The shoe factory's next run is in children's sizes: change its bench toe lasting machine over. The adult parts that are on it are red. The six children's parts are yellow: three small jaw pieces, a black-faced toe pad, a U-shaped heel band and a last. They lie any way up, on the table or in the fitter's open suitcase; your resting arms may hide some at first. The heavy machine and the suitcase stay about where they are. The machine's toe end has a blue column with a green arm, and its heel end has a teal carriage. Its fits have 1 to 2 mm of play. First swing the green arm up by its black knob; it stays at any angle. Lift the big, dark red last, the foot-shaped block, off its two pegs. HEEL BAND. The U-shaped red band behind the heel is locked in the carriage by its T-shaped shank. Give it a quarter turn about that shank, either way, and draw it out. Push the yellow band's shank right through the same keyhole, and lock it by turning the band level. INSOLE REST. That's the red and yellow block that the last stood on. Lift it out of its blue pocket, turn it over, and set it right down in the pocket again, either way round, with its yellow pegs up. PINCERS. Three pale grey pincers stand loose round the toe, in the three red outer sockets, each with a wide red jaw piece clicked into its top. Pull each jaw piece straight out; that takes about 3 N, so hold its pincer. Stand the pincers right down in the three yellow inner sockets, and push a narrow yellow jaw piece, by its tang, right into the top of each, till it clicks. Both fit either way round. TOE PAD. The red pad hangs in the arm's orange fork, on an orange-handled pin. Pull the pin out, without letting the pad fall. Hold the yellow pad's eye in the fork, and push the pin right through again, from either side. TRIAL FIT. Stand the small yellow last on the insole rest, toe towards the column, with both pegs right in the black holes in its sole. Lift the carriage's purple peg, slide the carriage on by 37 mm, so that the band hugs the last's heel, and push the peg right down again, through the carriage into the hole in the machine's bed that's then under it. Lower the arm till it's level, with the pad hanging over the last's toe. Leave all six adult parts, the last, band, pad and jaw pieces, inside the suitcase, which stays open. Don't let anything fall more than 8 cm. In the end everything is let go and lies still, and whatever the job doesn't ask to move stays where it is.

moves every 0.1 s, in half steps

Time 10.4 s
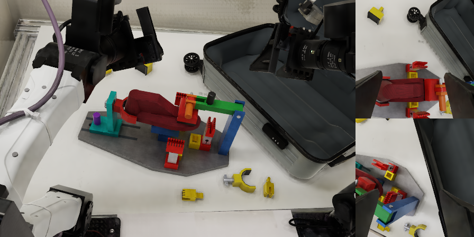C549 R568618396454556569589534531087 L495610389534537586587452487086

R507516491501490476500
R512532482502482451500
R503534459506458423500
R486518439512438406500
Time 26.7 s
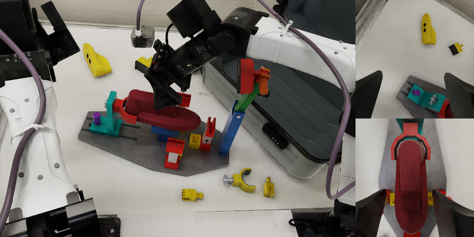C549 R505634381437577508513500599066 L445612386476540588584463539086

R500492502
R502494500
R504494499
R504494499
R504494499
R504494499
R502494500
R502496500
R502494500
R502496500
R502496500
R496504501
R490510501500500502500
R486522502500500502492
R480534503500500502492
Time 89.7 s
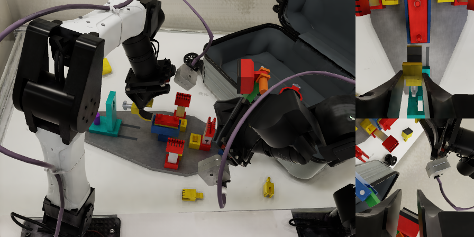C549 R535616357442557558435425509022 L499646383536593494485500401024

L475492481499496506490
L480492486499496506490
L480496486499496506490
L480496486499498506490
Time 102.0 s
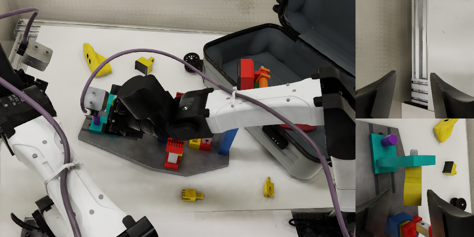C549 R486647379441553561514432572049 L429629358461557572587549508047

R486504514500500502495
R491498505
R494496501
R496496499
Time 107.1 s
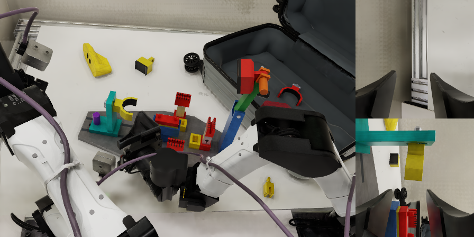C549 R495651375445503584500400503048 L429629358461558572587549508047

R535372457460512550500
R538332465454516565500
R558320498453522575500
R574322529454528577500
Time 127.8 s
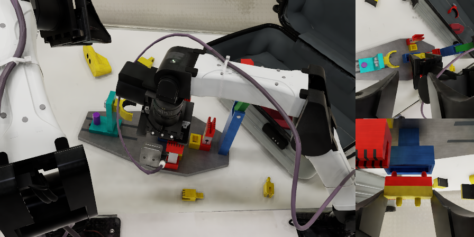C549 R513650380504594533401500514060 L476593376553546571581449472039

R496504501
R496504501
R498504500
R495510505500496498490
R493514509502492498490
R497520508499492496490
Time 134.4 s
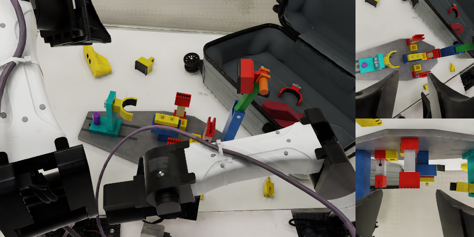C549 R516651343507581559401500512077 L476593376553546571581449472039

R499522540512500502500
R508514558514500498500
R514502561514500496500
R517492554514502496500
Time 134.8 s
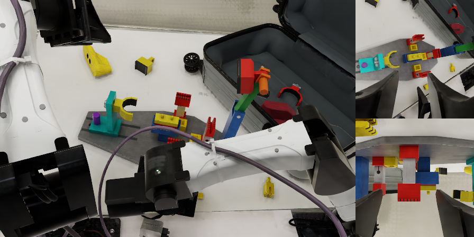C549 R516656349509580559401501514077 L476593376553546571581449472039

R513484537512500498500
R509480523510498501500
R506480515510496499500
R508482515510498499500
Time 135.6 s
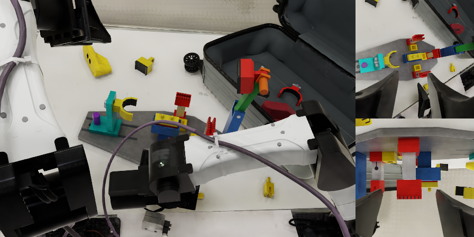C549 R517654352508578562401499513077 L476593376553546571581449472039

R507494507
R504498503
hold
hold
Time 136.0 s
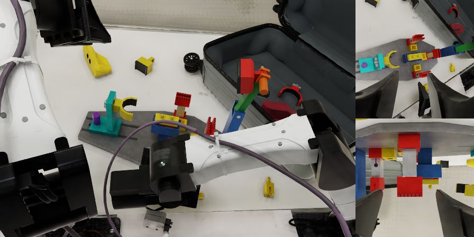C549 R517653352508577564401500513077 L476593376553546571581449472039

hold
R503510504490502499500
R505518509482504498500
R505518522484502500492
R502518530486502500492
R502512532494500501488
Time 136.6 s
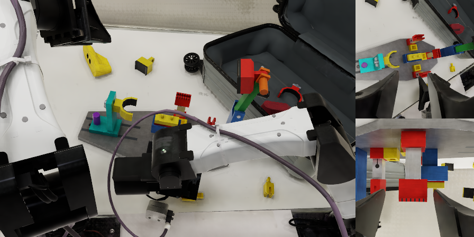C549 R519654358511578561401502516069 L476593376553546571581449472039

R500506532498500502493
R498506518500498502495
R495504509
R490502499
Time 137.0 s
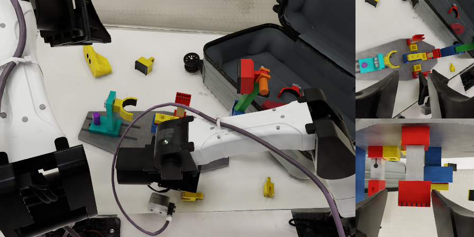C549 R521655361513578561402502517063 L476593376553546571581449472039

R490502497
R490502497
R492502497
R492502497
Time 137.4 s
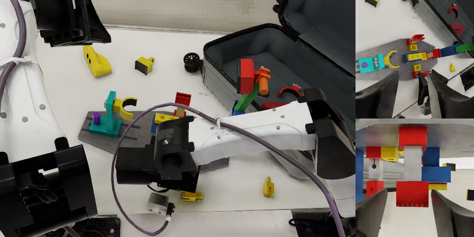C549 R520655361511578561401501516063 L476593376553546571581449472039

R496500497
R498500498498500502460
R498500498498500500460
R500500500498500500460
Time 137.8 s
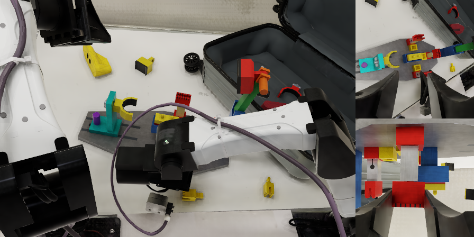C549 R519655361510578561401500516040 L476593376553546571581449472039

R502500498498500498461
R502500498498500498461
R502500498498500500461
R508476499499500494490
R516450498499500490490
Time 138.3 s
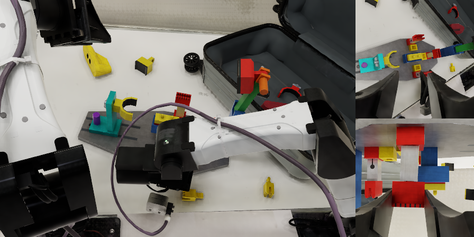C549 R520655361511578561401501516040 L476593376553546571581449472039

R518426498499502490490
R520408497499502490490
R525404491492512501490
R530406486485520510490
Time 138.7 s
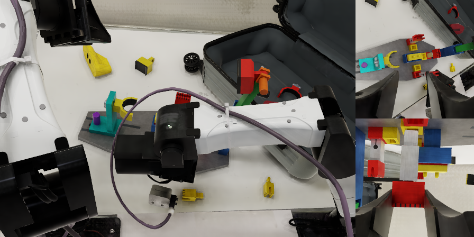C549 R520646361513578561401504516040 L476593376553546571581449472039

R530412486478538529490
R531416490476554546490
R530432496468578563490
R528444500462594576490
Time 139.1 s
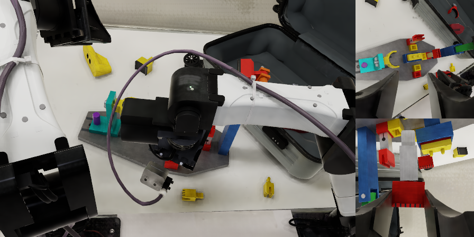C549 R523632360507587548409486539040 L476593376553546571581449472039

R508460499453608587490
R487470496448614594490
R465474493444618594490
R450478490440618593490
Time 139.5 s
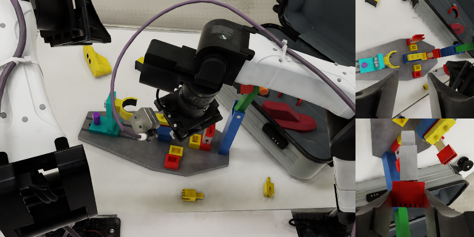C549 R527629363496595531444472578040 L476593376553546571581449472039

R440484488435618585490
R436490488430618580490
R426480492423616577490
R421472496419614575490
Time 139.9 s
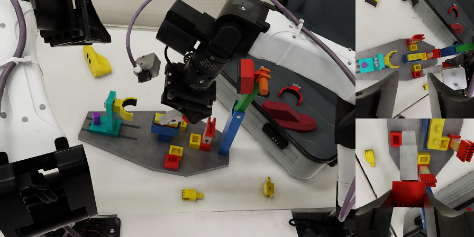C549 R523628365473596512512491599040 L476593376553546571581449472039

R414460505413610572490 L494504517513502521500
R409450512408608571490 L486510534525502539500
R410436524404604567490 L495516537541506563500
R413428532399600564490 L502518532551510580500
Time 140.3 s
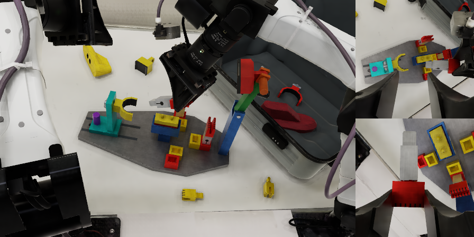C549 R517626369452588498559534573040 L477596378549548573587464466039

R421422545395594558490 L513506521562510589500
R429422556390588557490 L514494516570508590500
R446416566392580553490 L510490515573504581500
R461418574391572549490 L506486515572500573500
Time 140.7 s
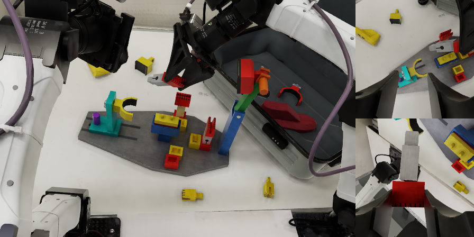C549 R512619380433573490572568515040 L485600376541544580586509450039

R477416570407556545490 L502486518571494565500
R486420564423544540490 L504484518570492559500
R492438547448526533490 L509490519567490552500
R494452533467514527490 L511494519565488546500
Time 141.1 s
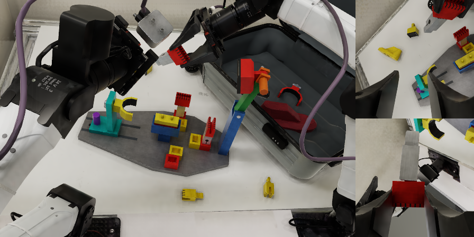C549 R514611390421561490561574473040 L491605374538531587575545452039

R490464515483504522490 L519498520560490539500
R487472506490498519490 L527504521555492533500
R484474500494494517490 L532504528544494528500
R484472500496494517490 L537504533538496525500
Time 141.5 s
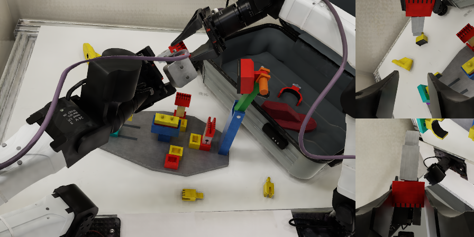C549 R514611392420559490559574467040 L499613375538521590562567459039

R484472500496494517490 L537480548531498518500
R486472500498494516490 L540468555528502512500
R486474500498494516490 L528462557521502507500
R488478502500494514490 L517460554519500504500
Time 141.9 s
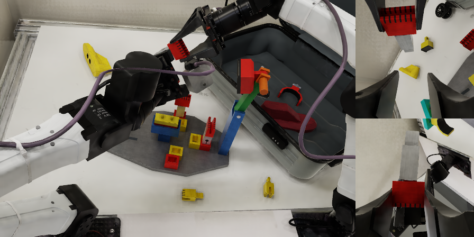C549 R513609391418556488556576467040 L505617383536521591553575461039

R492486503501496510490 L504462546516496502500
R495494505 L501462538514496500500
R499500504 L503454524514498496500
R499504504 L502452516513498494500
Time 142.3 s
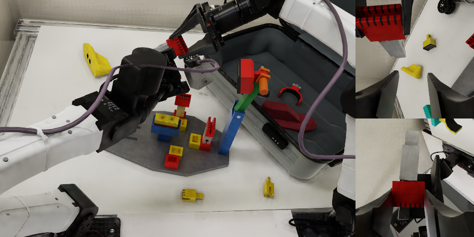C549 R512607391416552487553578468040 L504619387534522591551577462039

R499504504 L503450510513500494500
R500506502 L503450508513500494500
R500506502 L503452508513500494500
R500508502 L503452508513500492500
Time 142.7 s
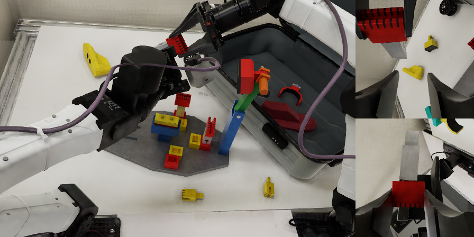C549 R512606392415552487553579468040 L505617388534520592551578464039

R500508502 L501460508511500494500
R500508500 L501474504507500495500
R502506500 L498490502
hold
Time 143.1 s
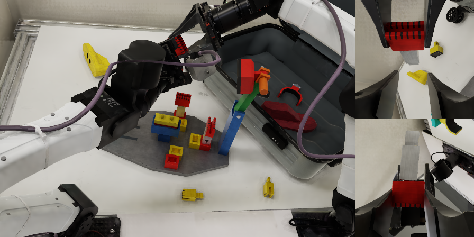C549 R512607392416552487553578468040 L505613388535516593553578467039

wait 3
L492514503489490495500
L483526506478480489500
L487524512476478487500
L492522517478480487500
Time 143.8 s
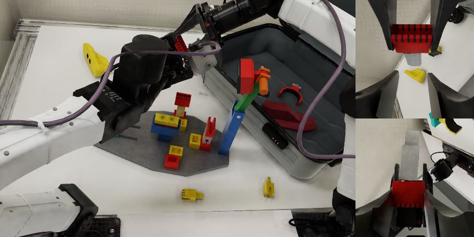C549 R512607392416552486554578468040 L505612390532518593558574466039

L505514524487492494500
L516506532497502496500
L516510530498502500500
L514512528498502500500
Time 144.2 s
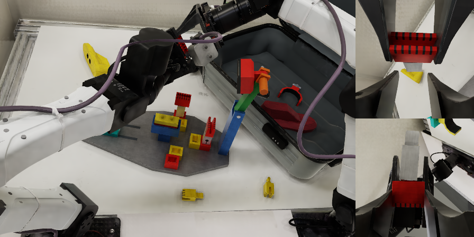C549 R512607392416553487554578468040 L506614394530521593560572465039

L513506519
L506500511
L505496505
L504498503
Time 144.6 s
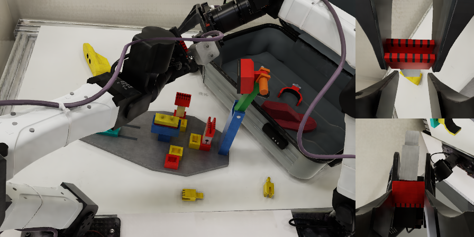C549 R512607392416553487554578468040 L507614396530521593560572464039

L503498504
hold
hold
hold
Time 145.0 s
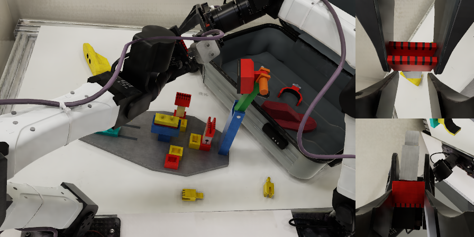C549 R512607392416553487554578468040 L507614396530520593560572465039

hold
hold
hold
hold
L500500500500500500460
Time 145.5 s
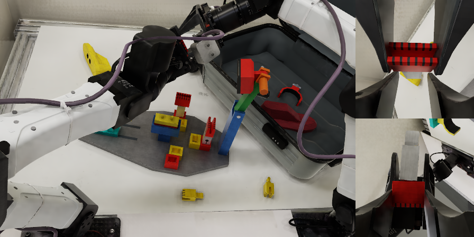C549 R512608392416553487554578467040 L507614396530521593560572464033

L500500500500500500460
L500500500500500500473
L500500500500500500479
L500500500500500500478
L500500500500500500478
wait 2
R501488494498498502490 L492512499497496504490
R502480488499496504490 L484526498493494507490
R502472486499494506490 L478536499489490511490
R504466481497492508490 L473544497486490514490
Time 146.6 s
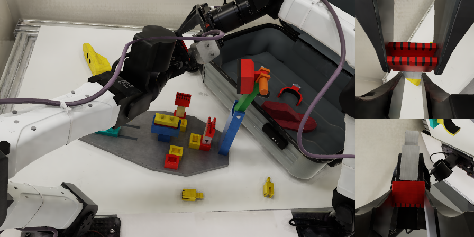C549 R512608392416553487554577467040 L507614396530521593560572464022

R503462477497492510490 L471550498486488514490
R503456475498490512490 L467552496484488516490
R515446464500488512490 L463566495482488516490
R515446464499488510490 L465566493482488516490
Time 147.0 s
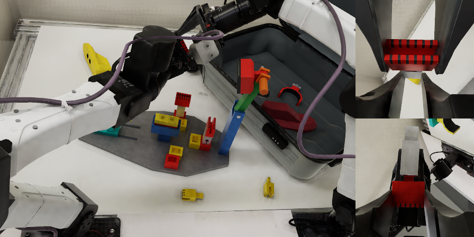C549 R513607391416553486554577467040 L506616397528523593559572464022

R514448466501490510490 L469562492484490516490
R507460477501492508490 L480552488488494514490
R500478488501494506490 L485544490489496509490
R499486492499494504490 L487540490491496509490
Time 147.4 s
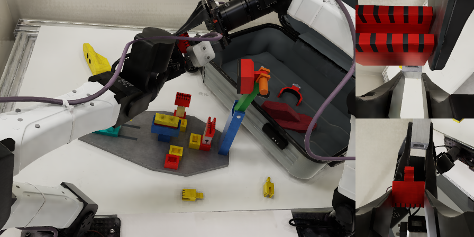C549 R515602388415551485553579469040 L504618397526526593558573463022

R497488492499494504490 L487538490491496509490
R497488494499496504490 L487534492491496507490
R496492497 L491520495495498505490
L498506498
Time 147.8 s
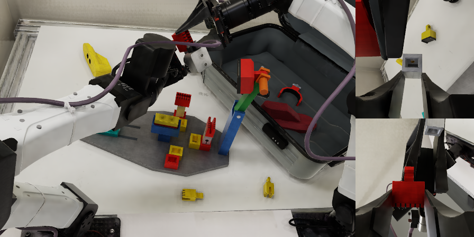C549 R515600387415549483552580470040 L502623396524531592556573461022

R496502501
R498504502
R499504504
R499504504
R499504504
R498504502
R498504502
R498504502
R498504502
R507522525511502494490 L498526486490486487490
R518540546522506487490 L496556472480472474490
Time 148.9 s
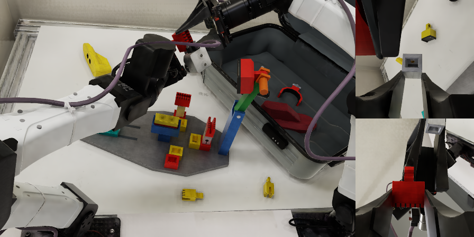C549 R515600387414549483552580471040 L502624395522532592558572462022

R542560575538508479490 L507572449472458453490
R565576598546512470490 L521582429468450440490
R592588613551514461490 L529562415474444425490
R608594619555512454490 L528542410481440418490
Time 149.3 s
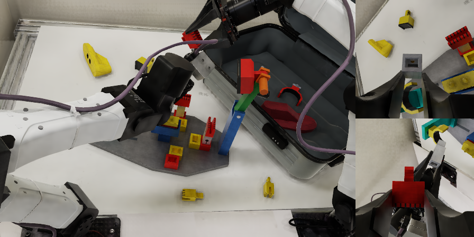C549 R523607401419558498558580483040 L508633385516539591580549465022

R618600616552508449490 L529538413487440419490
R622602613551504445490 L527536418494442422490
R625604609547502443490 L527534430499450430490
R629604604545498440490 L526532440504456435490
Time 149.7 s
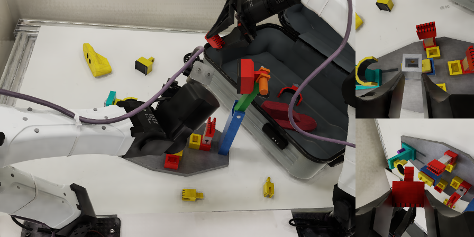C549 R537618416430570514571571496040 L516636373513539591596520478022

R632600602540496438490 L527536458505466445490
R635596603538494436490 L531538472508476453490
R633592610540494436490 L522546485508484467490
R634588615542494436490 L517550492507490477490
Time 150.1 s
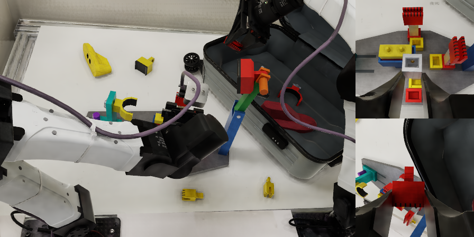C549 R555630431448581527585552508040 L521643367512536592599500487022

R634586613538492436490 L510544499506492485490
R634582617538492436490 L504538501505494491490
R631580618536492437490 L503530504505494493490
R630580616532492437490 L500526502505496495490
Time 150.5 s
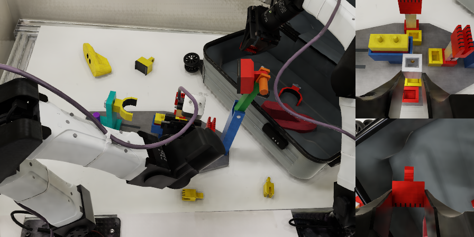C549 R572643446468587538595527518040 L522651366512536593599497488022

R613572604529494444490 L496524501504496497490
R597564596526496452490 L492522499502496502490
R572560569517500463490 L494514501
R551556550510500472490 L494506501
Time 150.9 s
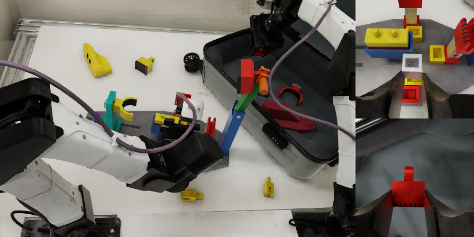C549 R585656459484588545597506523040 L522655366512536593599497488022

R531542534510502483490 L494502501
R520528526511502489490 L492502501
R516532518511504491490 L492502499
R517548508505504491490 L492502499
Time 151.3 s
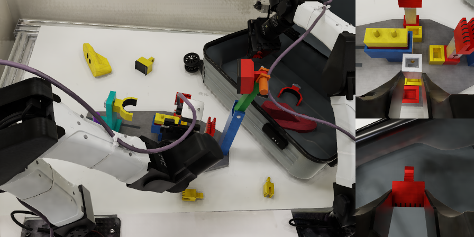C549 R585662462485587547597504524040 L522655366512536593599497488022

R518558498501504490490 L494502499
R516552498501504492490 L496500501
R516542496501504492490
R515536492499504492490
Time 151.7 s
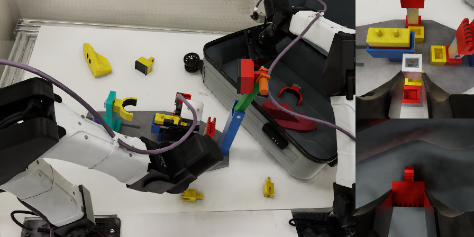C549 R586669461485588546597504524040 L521655366511535593599498489022

R515522494499504492490
R516514496499504492490
R516510496501504492490
R516510496499504490490
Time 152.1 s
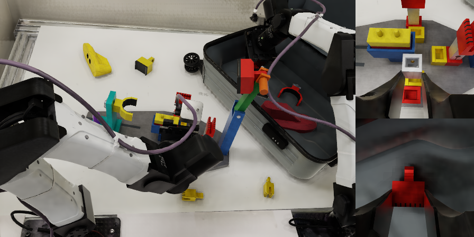C549 R586670461485588546597504524040 L521655366510535593599498490022

R516510496499504490490
R517510494499504490490
R517510494499504492490
R513510494499504492490
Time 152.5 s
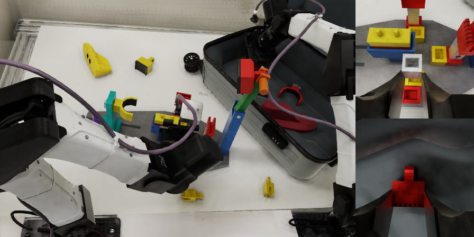C549 R586671461486588546597503523040 L521655366510535593599498490022

R510504497
R504496499
R504496499
R502496500
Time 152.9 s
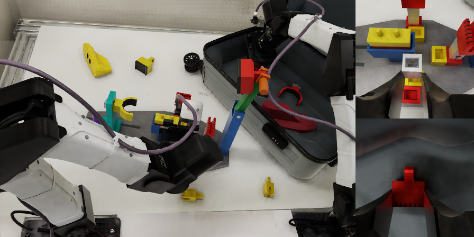C549 R588672461489588546598500522040 L521655366510535593599498490022

R502496498
R499496496
R499496496
R500496498
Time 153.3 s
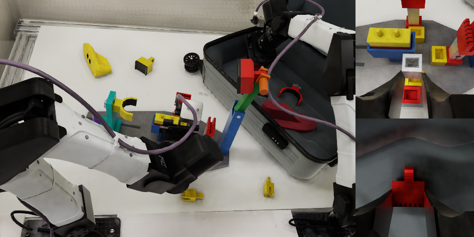C549 R588672461489588546598500522040 L521655366510535593599498490022

R502496498
R502496498
R500496498
R500496498498500500525 L504504497499500496490
R502494498498500500525 L508508497499498490490
R506480481494500501524 L507514495499500492490
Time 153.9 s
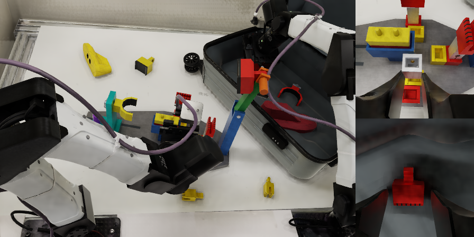C549 R588672460490589545598500522062 L522656366510535593599497490022

R508462467492500501500 L503518496499500494490
R507440461 L501512496500502498490
R507424459 L502504500500502500490
R503432477504498503500 L506498501
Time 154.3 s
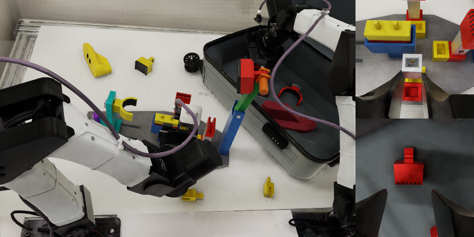C549 R589665455490590543598500522064 L521658365510536593599498490022

R497450496508498503500 L506498501
R496478503506498503500 L506498501
L506496501
R496506503 L508498501
